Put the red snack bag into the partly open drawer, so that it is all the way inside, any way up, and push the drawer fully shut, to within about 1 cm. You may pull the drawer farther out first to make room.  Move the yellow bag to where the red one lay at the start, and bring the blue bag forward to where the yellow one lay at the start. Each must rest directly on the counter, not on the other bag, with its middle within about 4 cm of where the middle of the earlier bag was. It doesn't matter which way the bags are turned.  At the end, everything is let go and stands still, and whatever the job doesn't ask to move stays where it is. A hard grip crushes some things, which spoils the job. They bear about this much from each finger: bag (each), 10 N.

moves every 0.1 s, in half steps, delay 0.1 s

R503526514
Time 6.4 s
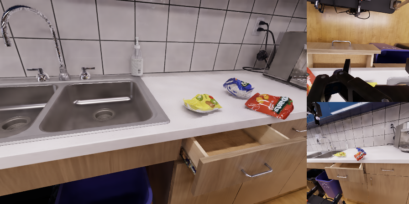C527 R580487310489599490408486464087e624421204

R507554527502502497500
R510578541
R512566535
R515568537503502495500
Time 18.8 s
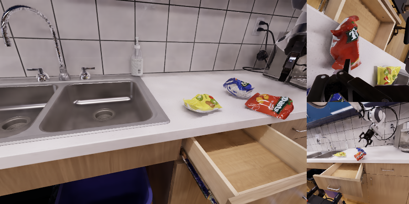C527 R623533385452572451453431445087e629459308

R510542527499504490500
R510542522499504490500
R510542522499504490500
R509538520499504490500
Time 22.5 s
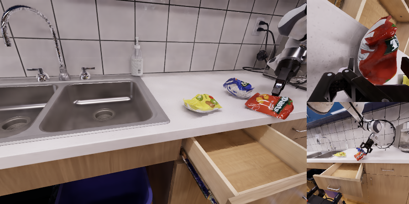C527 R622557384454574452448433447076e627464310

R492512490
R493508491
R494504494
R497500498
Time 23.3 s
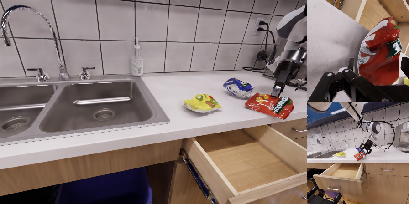C527 R621558383454574451448433447076e627462310

hold
hold
R500500500500502500480
R500500500500502500480
R500500500500502500483
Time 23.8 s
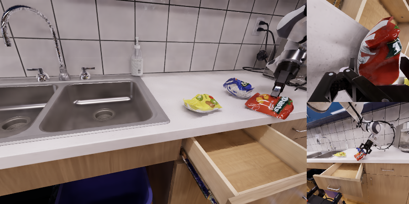C527 R621559383454574452448433447063e627462310

R500500500499502502493
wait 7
R497486501
R497470501
R497448501
R497426501
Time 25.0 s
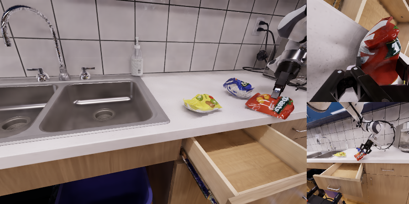C527 R621557383454574452448433447056e627461309

R496432502
R496448502
R496468502
R495482501
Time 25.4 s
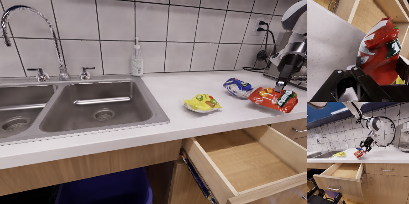C527 R621551383453574452449433446056e627459308

R496486500
R495486501
R495486501
R495488504
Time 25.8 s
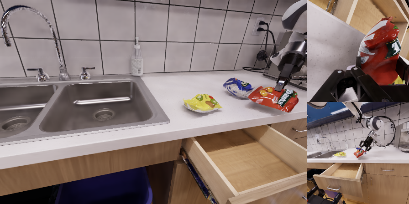C527 R621550382453574452448433447056e627459308

R497492505
R498496503
hold
hold
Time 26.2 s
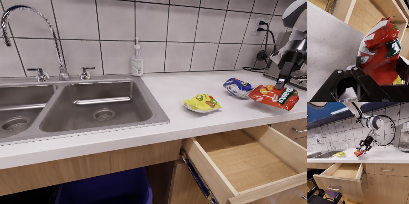C527 R621549383453574452448433447056e627458308

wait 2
R497502470503506499500
R496500441503514499500
R494500413504520498500
R497496416504518498500
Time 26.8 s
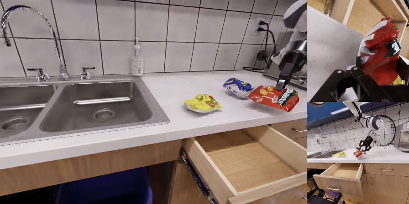C527 R620550379451574453446432450056e626454305

R488492407505520496500
R478494401505524496500
R469496393506526494500
R474498407506520494500
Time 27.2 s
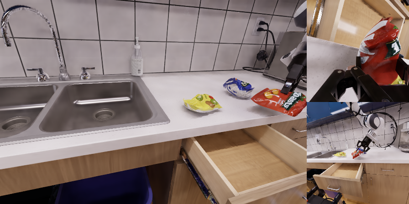C527 R618549369447574459441433455056e625442297

R463498410504522493500
R452500413506524494500
R441502408505526496500
R453502423505520496500
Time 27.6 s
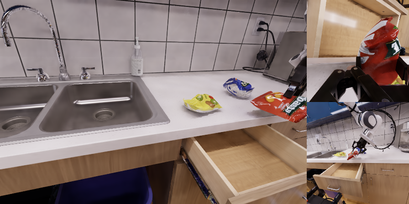C527 R611548359443574465437433462056e623432287

R449500425503520495500
R445500429506522494500
R435500426506524494500
R448500436506518494500
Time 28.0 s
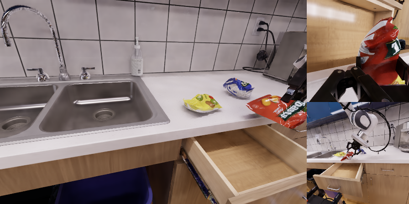C527 R602549351439574470433433469056e620426279

R446500435505518496500
R441500434505520496500
R433502429504524498500
R447502440505518496500
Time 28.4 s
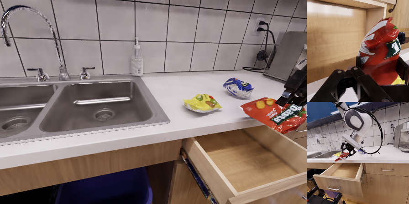C527 R593548343436573476431432476056e617421271

R453522442505516496500
R458542446505516496500
R460556450503516495500
R474576461503510495500
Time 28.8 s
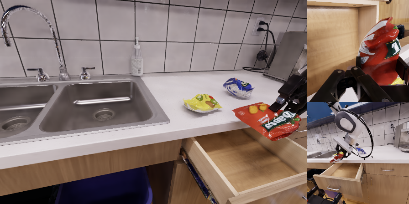C527 R585552337434573481430431483056e615419267

R489588472505504496500
R500598484507500497500
R508610491507498497500
R509618493505496496500
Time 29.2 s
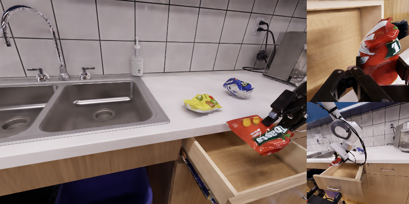C527 R582563334433572484429431486056e614422272

R507616497506494494500
R506616501506494494500
R506608506508494495500
R506600506507494497500
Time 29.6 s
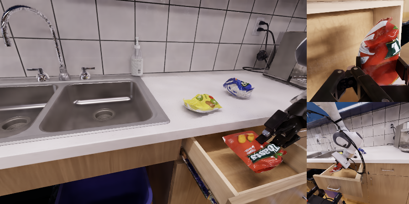C527 R582577333433573484428432486056e614428282

R509586505507494497500
R509562505507494497500
R510552506508494495500
R510546506508494495500
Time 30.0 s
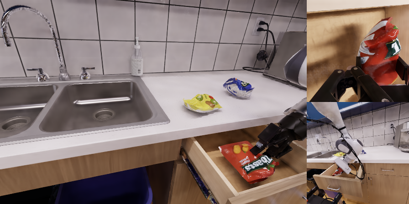C527 R582586333433572483429431486056e614433290

R510544503508496495500
R511542502507496497500
R513540498507496497500
R513538498508494495500
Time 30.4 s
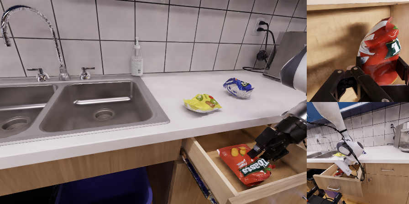C527 R582590333433572483429431486056e614436293

R513538498508494495500
R512536500508496495500
R512532500507496497500
R513526498507496497500
